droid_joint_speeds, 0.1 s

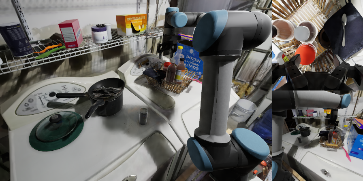R joints -210 -65 69 -91 -90 172, 635 -213 189, -5 3 -100, 38 92 1, 74. Camera 16 514 561, 65 -49 -59, -59 -81 2

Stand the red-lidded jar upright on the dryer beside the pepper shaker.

[-0.03, 0.10, -0.08, 0.09, 0.00, 0.19, 0.00]
